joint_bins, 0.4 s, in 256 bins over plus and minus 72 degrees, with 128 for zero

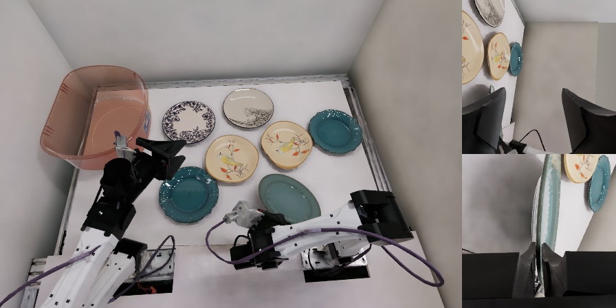R joints 95 90 53 -70 49 46, 98 -128 120, 78 -13 -62, 49 -49 72, 5. L joints -21 37 32 -6 12 -83, 252 150 284, 85 -48 -20, 13 -18 97, 65. Camera -133 32 940, 49 -3 -87, -6 -100 0

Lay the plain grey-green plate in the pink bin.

119 101 114 177 136 70 0 127 128 128 128 126 128 188
